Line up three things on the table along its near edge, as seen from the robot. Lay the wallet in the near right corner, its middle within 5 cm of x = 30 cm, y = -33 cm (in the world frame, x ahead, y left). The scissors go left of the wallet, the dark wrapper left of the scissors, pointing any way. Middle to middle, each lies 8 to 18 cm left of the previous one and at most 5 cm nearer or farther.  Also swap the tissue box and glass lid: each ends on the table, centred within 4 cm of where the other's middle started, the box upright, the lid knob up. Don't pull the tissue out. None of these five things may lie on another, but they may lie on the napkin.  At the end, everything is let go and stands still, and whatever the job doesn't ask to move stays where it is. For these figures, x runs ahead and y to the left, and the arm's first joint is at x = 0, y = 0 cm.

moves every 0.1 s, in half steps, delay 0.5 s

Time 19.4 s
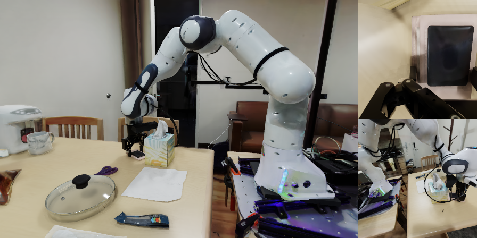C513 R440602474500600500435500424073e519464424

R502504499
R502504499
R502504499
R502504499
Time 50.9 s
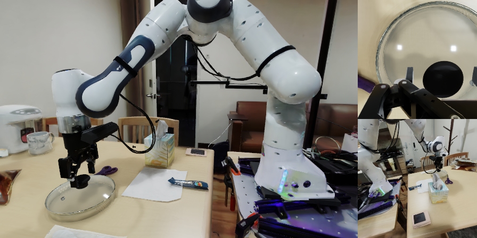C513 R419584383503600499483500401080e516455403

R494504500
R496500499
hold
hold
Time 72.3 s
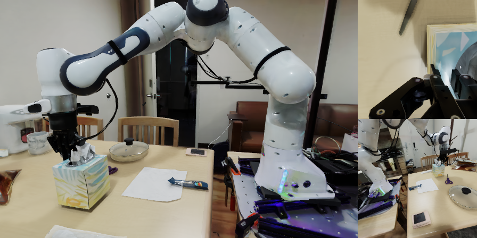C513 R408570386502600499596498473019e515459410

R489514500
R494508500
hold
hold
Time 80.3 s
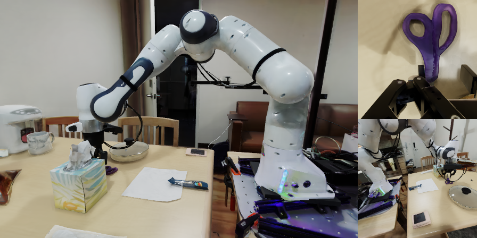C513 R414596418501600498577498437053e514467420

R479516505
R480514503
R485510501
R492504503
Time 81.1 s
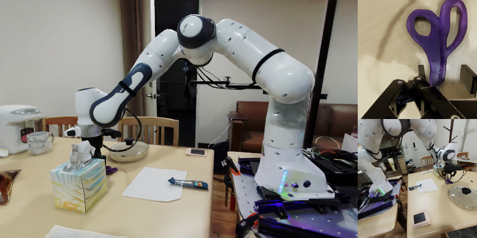C513 R412600418500600500578500437053e512471420

R508496499
R508496499
R506496498
R504496499
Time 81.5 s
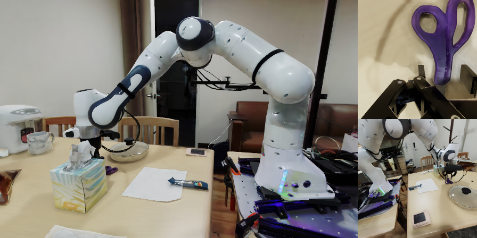C513 R411600419500600500577500437053e512472420

R504496499
R504496499
R504496499498498501460
R504496499498498501460
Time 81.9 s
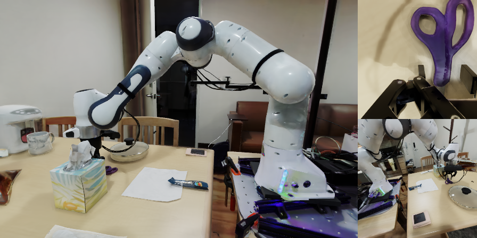C513 R411600419501600500577500437053e512472420

R504496499498498501460
R504496499498498501461
R504498499498498501470
R506500500498498501477
R504500501500498500477
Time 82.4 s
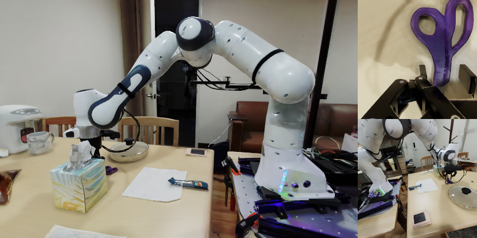C513 R411600419501600500577500437040e512472420

R502500499500498500477
hold
hold
hold
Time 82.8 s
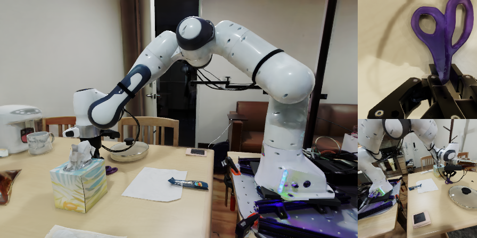C513 R411600419501600500577500437023e512472420

hold
hold
hold
hold
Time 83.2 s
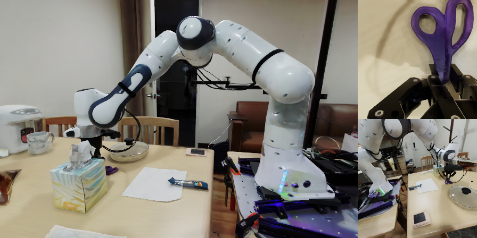C513 R412600419501600500578499437023e512472420

hold
R498472501
R498444501
R506420506500498500490
R519408510499496498490
R537410521499494498490
R551418529497494497490
R565434539497494497490
R573446544496494495490
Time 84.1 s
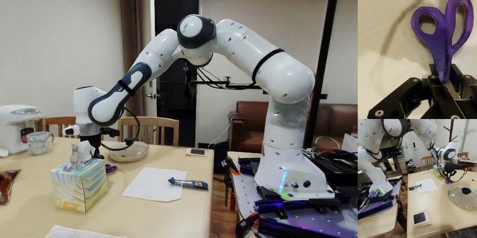C513 R410595419499600501578501438023e514469420

R583462543497494497490
R587470537497494497490
R592480527496494499490
R590484521496494501490
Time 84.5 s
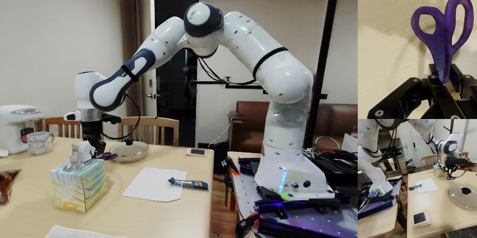C513 R414582423498600502581502441023e519460421

R593488516496496501490
R592490514497496503490
R591492510497494503490
R590492508497494503490
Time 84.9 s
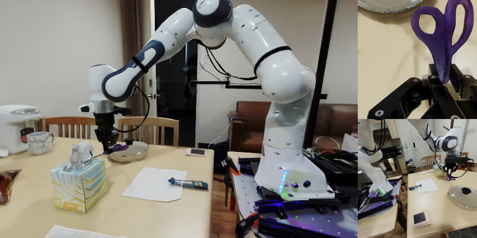C513 R425578431501600502583500444023e527452423

R590492508498494505490
R587492507498494505490
R587492507498494505490
R587494505498494505490
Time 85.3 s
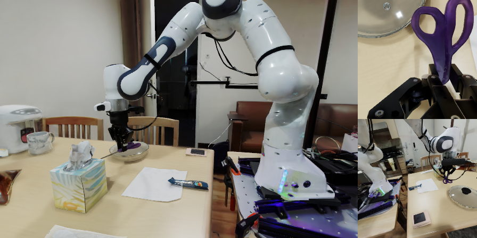C513 R439577435502600501585499447023e535445424

R585494506498494505490
R585494506500494506490
R583494507500494506490
R580494505500494506490
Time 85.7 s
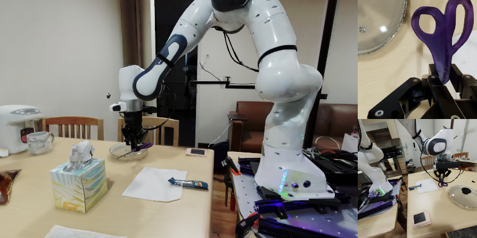C513 R454578437502600501587498450023e543440422

R580494505500494506490
R579494506500494506490
R577494509500494506490
R575494509502494506490
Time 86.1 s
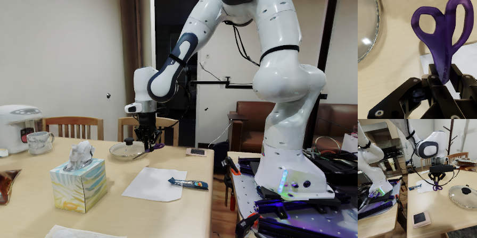C513 R468580439503600500588498453023e549435420

R574498512502494506490
R572500512502494506490
R572504511503494508490
R570508513503494508490
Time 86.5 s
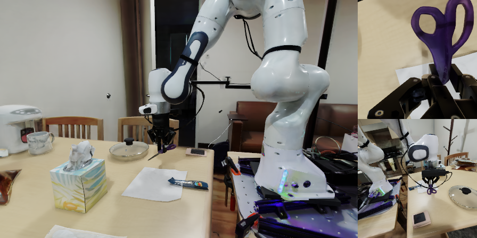C513 R482581439503600499590497457023e555431416

R566516513503494508490
R564522513502494506490
R537514514502496506490
R524524515502494506490
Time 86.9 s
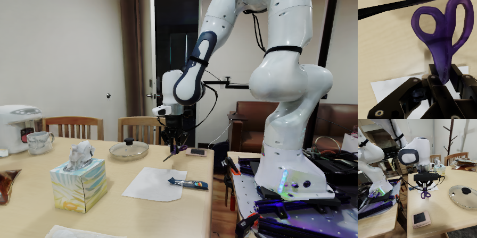C513 R496583440503600499591497460023e559428412

R512530517503494508490
R507536514503496508490
R494530506500500506490
R481532500498502507490
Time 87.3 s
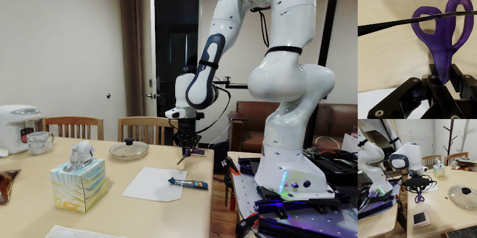C513 R509587441503600498592497462023e562427412

R473530501500502506490
R469530503
R469530507
R465530510
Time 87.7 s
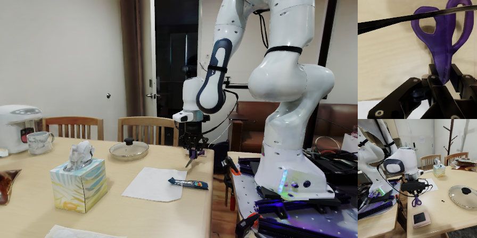C513 R515591443503600500594498466023e562428415

R466528512
R467528514
R469528513
R469522513
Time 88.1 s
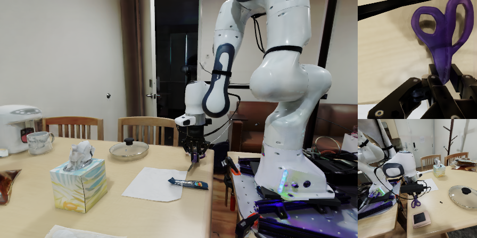C513 R516594441502600500594498466023e561430419

R471518513
R471512513
R471510514
R471508514
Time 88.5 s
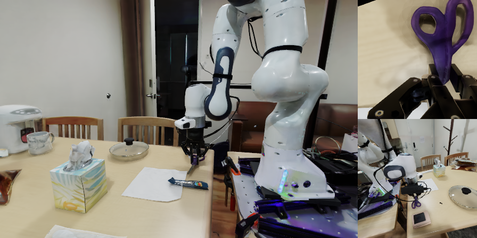C513 R516597441502600500594499466023e558432421

R471508514
R474508511
R484508508
R491506503
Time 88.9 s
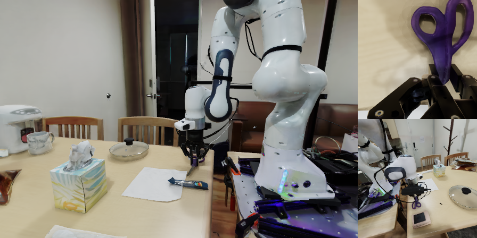C513 R516598441502600500594498466023e557433422

hold
hold
R502496499
R504496499
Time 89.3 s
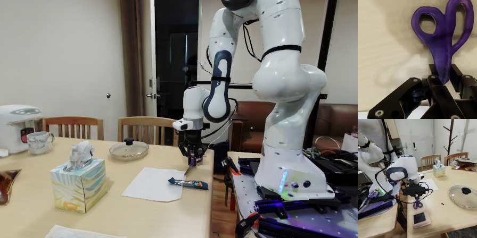C513 R512599443500600500594500465023e556434424

R504496499
R504496499
R504496499
R504496499
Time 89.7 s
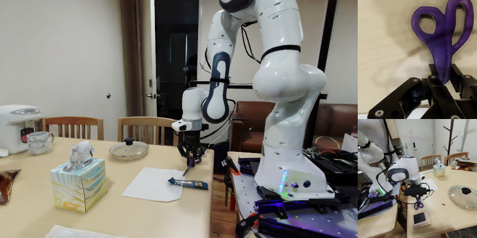C513 R512600443500600500594500465023e555435425

R504496499
R504496499
R504494499500500500540
R502494499500500500540
R502492499500500500540
R502492499500500500540
R500466500499500498539
R498440501497500499530
R481430513499502498521
R471430525501504496512
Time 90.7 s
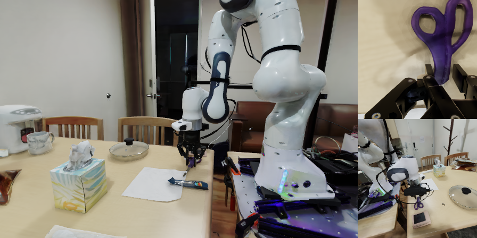C513 R512599443500600500594500465041e555434424

R456442533501504496500
R442454533498504494500
R428462536497506497500
R418468538497506497500
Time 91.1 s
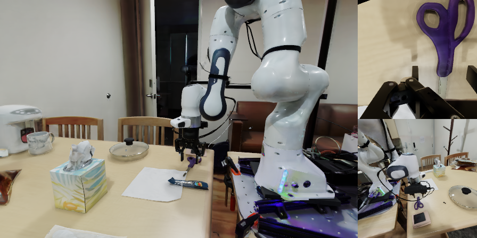C513 R508594443498600499593502463076e558432421

R412474538495508498500
R408478535493508498500
R400482529490510497500
R397486526490512497500
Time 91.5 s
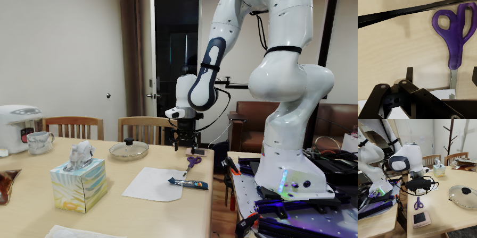C513 R502585447499600502591502459080e561428415

R395488527489512498500
R397490526489512500500
R398492530489512500500
R401494531490512497500
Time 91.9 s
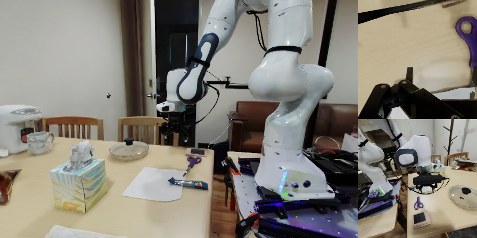C513 R491579454499600504590503457080e560429415

R401494533490512497500
R399494534490512497500
R400494536490512497500
R403496537490512497500
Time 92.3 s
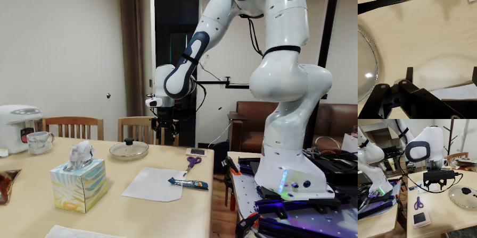C513 R478575459499600504588503453080e557432419

R403496539490512497500
R403496539492512496500
R401498539492512496500
R401498539492512496500
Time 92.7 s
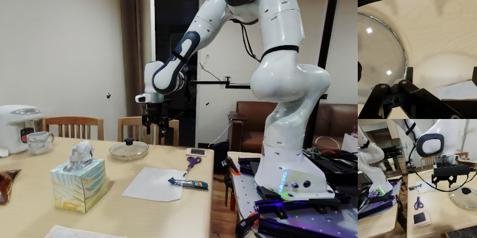C513 R465571464498600504585503448080e552436424

R408500539492510496500
R417504536494510496500
R431508533494508496500
R451514524494506496500
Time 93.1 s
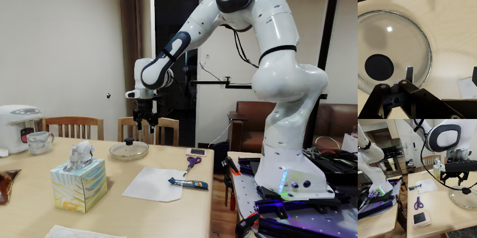C513 R452567469498600503582503444080e547441428

R461514520494506494500
R466514518494506494500
R468512518494504496500
R472514516494504496500
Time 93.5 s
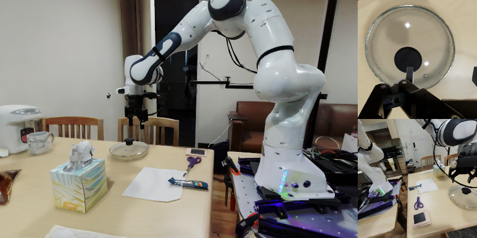C513 R441564474498600503580503440080e542446431

R476514515494504496500
R478516514494504496500
R477516512494504496500
R479516512494504496500
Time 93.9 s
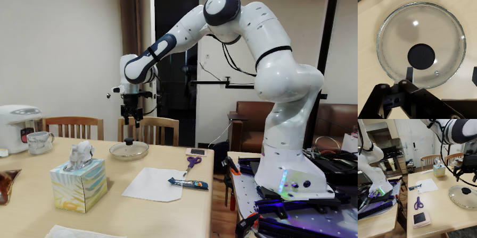C513 R436563476498600502579503439080e538449433

R484518510496504495500
R490518508496502495500
R496520506496502495500
R498520505494502494500
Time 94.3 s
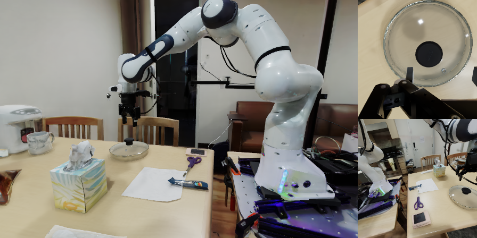C513 R433562477498600502578503438080e537452433

R499518504494502494500
R499518504494502496500
R497518503
R496514501
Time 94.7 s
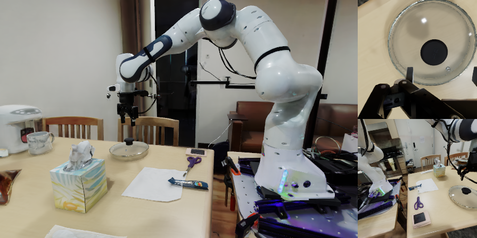C513 R431562478498600502578503437080e535453434

R498506501
hold
R499494498
R501494497
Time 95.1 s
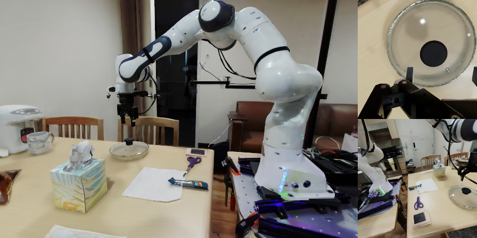C513 R431564478499600501577501437080e535454435

R503496497
R503498497
R506498498
R506498498
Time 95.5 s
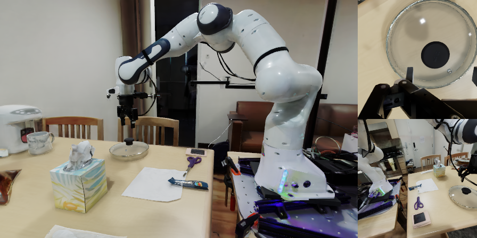C513 R430565479500600500577500436080e534456435

R506498498
R506498498
R506526498
R506554498
R506574498
R497584499
R492580501
R489558504
R487546505505498502500
R486536507506498504500
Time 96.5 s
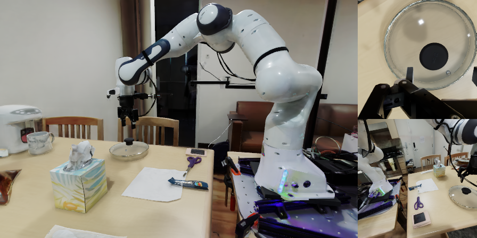C513 R432569478501600499577498436080e533457436

R484534508506500504500
R484534508506500504500
R486534507506500504500
R484534508506500504500
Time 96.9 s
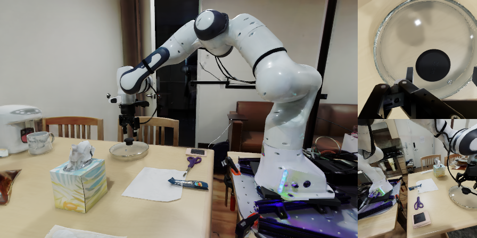C513 R433578477502600497577497436080e532461437

R484532508504500505500
R484532508504502505500
R484526508504502505500
R484520508506502504500
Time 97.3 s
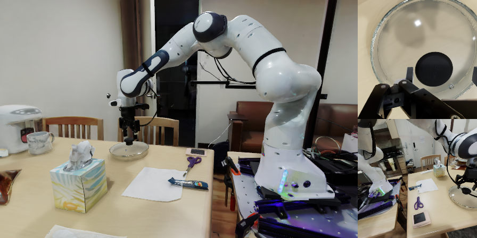C513 R433581477502600498577497437080e531462438

R482514509506500504500
R482512509506500504500
R482512509506502504500
R482512509506502504500
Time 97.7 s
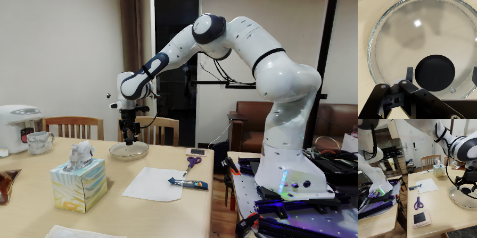C513 R433584477502600497577497437080e530463438

R486512507
R489508506
R493504505
R497500503
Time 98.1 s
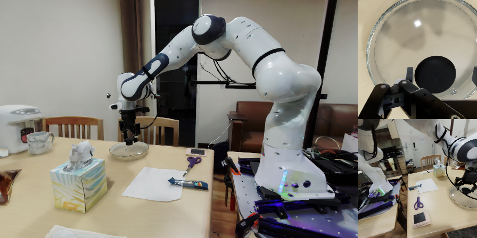C513 R433584477502600498578498437080e530464439

hold
hold
hold
hold
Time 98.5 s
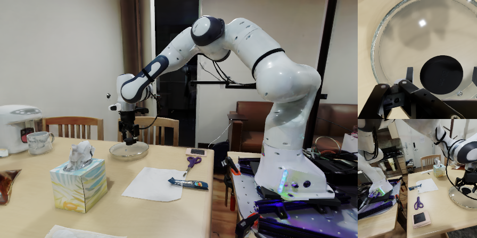C513 R431586478500600500577500437080e529465439

hold
R501500497500500500460
R501500497500500500460
R502500499500500500460
R502500499500500500460
R502500499500500500460
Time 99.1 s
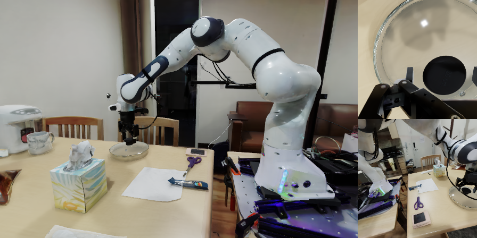C513 R431586479500600500577500436080e529465439

R502500499500500500460
R502500499500500500460
R502500499500500500460
hold
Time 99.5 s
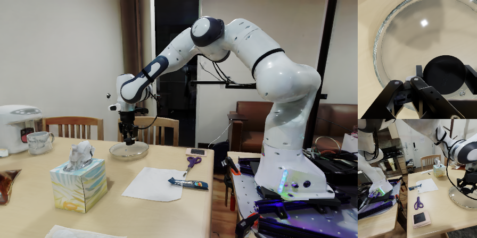C513 R431586478500600500577500436055e529465439

hold
hold
hold
hold
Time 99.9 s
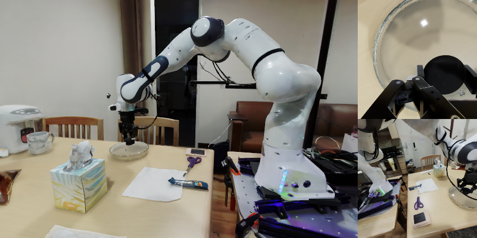C513 R431586478500600500577500436055e530465439

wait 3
R508474497
R513450493
R534442483
R556434474
R574436463
R584440455
R591450451
R591456446
R591460446
R589462447
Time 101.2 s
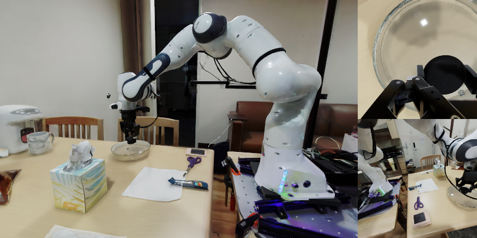C513 R436583477501600501577500437055e533460437

R588462448
R586464450
R586466450
R585468453
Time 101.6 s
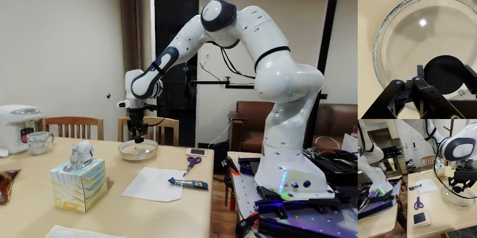C513 R448581471501600501577500437055e540451435

R560468466
R551474469
R542478474
R537480474
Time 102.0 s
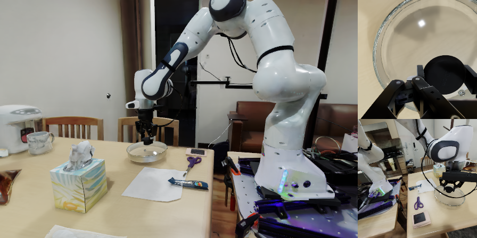C513 R460581464501600500577499436055e546443431

R526478482
R513484489
R501488496
R496492499
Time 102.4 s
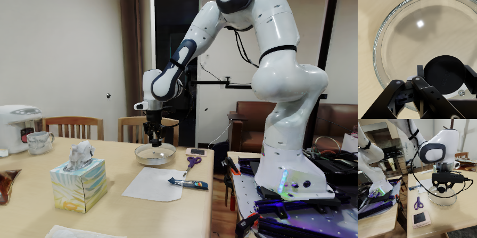C513 R470581459501600500576499436055e550438427

R492496503
R491498505
R489502506
R487504507
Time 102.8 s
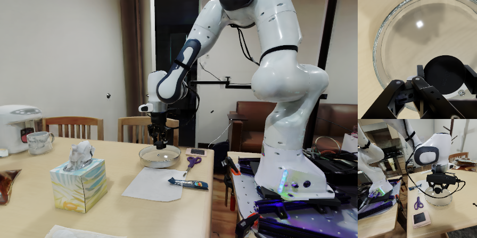C513 R475583456501600499576498436055e551437425

R485502505
R482496504
R482494504
R484494503
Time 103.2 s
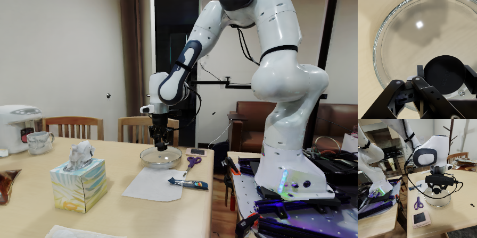C513 R476585456501600499576499436055e551437426

R484494503
R484494503
R486494503
R489494504
